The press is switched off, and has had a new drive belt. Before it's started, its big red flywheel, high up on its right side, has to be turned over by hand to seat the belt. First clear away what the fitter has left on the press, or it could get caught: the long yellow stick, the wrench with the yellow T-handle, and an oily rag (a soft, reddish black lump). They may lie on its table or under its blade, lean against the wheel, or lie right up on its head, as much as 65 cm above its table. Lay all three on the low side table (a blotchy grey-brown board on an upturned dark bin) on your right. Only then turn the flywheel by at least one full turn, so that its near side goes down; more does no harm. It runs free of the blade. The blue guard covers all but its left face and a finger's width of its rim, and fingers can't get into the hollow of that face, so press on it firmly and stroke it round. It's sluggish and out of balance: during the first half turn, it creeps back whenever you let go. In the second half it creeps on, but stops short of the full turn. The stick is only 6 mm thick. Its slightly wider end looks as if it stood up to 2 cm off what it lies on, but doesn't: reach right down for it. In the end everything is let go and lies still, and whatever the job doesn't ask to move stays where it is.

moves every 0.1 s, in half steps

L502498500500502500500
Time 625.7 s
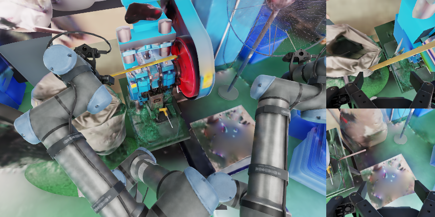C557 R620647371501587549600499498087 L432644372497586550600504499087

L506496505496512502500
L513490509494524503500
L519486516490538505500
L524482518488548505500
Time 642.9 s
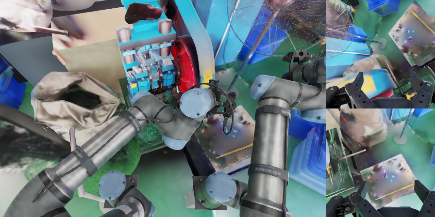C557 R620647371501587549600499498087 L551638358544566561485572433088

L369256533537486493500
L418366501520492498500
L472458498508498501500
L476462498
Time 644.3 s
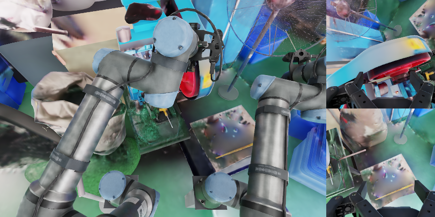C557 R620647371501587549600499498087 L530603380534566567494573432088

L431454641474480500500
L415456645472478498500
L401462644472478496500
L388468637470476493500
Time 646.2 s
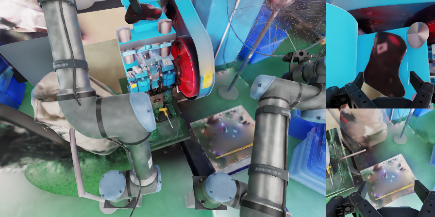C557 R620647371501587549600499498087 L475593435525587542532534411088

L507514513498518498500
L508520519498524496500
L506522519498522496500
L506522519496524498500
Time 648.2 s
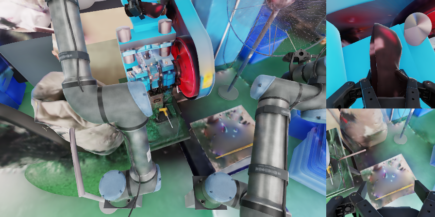C557 R620647371501587549600499498087 L478605442539588527507526404054

L500502502500500500460
hold
hold
hold
L501474484506500501490
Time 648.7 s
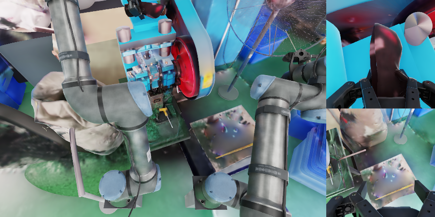C557 R620647371501587549600499498087 L478605442539588527507527404054

L504424452520500502490
L505404438526500502490
L504436458518500502490
L501480488
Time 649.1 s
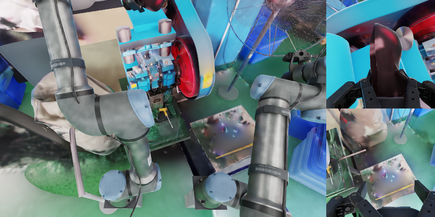C557 R620647371501587549600499498087 L479593434538585537506538408054

hold
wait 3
L506498499
L523492490502498498490
L550482476506496497490
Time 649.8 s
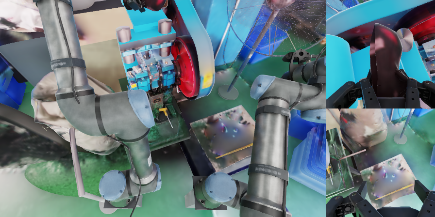C557 R620647371501587549600499498087 L481592433539584538507538408054

L576474459510494495490
L599466443515494491490
L613466426517492487490
L625466407520492484490
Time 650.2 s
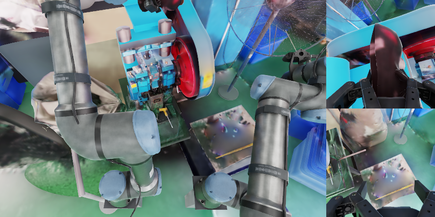C557 R620647371501587549600499498087 L499586423542578547514546412054

L629470385520492480490
L628476369520494478490
L621486356518496474490
L610494347517496471490
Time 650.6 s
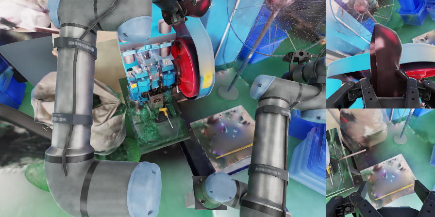C557 R620647371501587549600499498087 L519583403549566557523553419054

L596504340515498467490
L582510341513500467490
L567518351513502469490
L552520366508504473490
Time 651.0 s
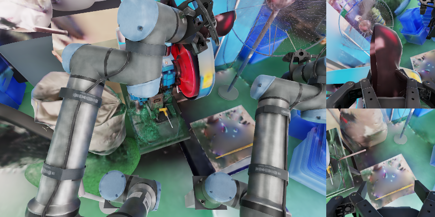C557 R620647371501587549600499498087 L536585371561548563535554424053

L538520387506504476490
L524516414504504482490
L515512445503502488490
L506506474
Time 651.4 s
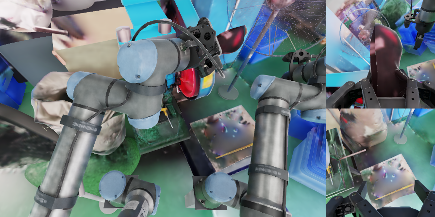C557 R620647371501587549600499498087 L540587357567540563540552424053

L503502492
hold
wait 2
L522540506496506504490
L579644515487518513490
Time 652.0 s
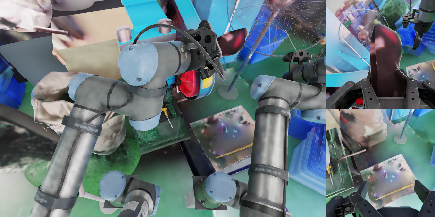C557 R620647371501587549600499498087 L542592357568541561537551423053

L651784499474536526490
L621730491480528520490
L628778437478536526490
L621818380479542532490
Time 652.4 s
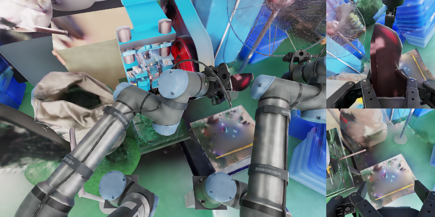C557 R620647371501587549600499498087 L561628356571555544519546413053

L604788387479538530490
L559724379488530525490
L528648408492522517490
L523628420493518515490
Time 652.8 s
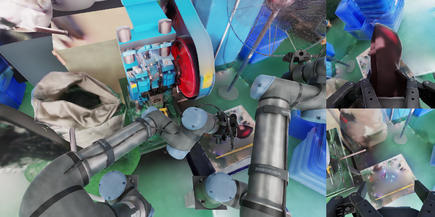C557 R620647371501587549600499498087 L578682331566573519488535407053

L504530482
hold
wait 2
L504504504
L512516519498494502490
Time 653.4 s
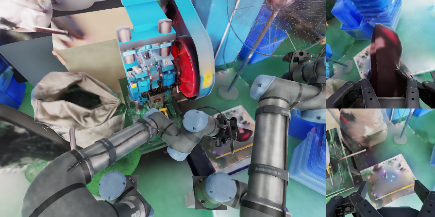C557 R620647371501587549600499498087 L579684331565574518487535407053

L527534540493486505490
L541556562489478507490
L553578577487472511490
L560602590487466511490
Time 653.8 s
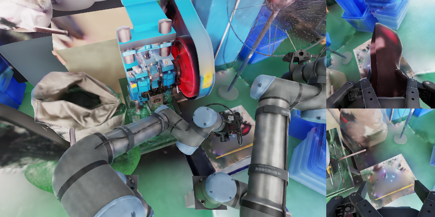C557 R620647371501587549600499498087 L586695342558578522499528404053

L568626596487460513490
L570650598487456513490
L570672595489454515490
L565690588491452513490
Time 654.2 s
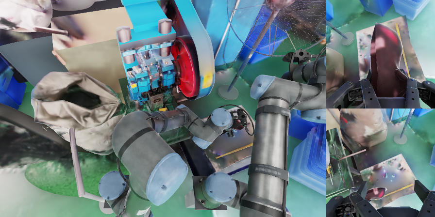C557 R620647371501587549600499498087 L598723360544585530524522405053

L555706577493452511490
L545714564495452510490
L534716551499454510490
L521710536501456510490
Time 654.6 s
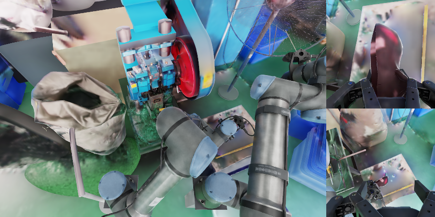C557 R620647371501587549600499498087 L606762371528588539549522416053

L510696525503462508490
L499674514504466504490
L493644505504474502490
L492608501502480502490
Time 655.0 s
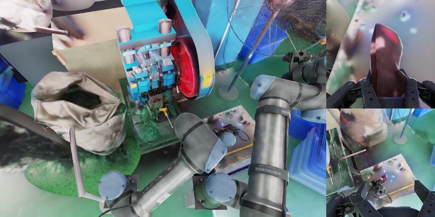C557 R620647371501587549600499498087 L606792373516588545564525428053

L494566499502488502490
L498530500502494500490
L500508500
hold
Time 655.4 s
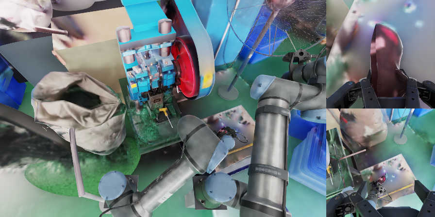C557 R620647371501587549600499498087 L605798373514587547567526431053

hold
hold
L500500500500500500535
L500500500500500500535
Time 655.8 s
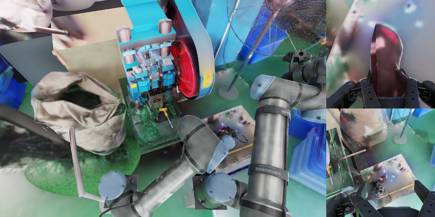C557 R620647371501587549600499498087 L605798373514587547567526431056

L500500500500500500535
L500500500500500500529
L500500500500500500517
L500500500500500500505
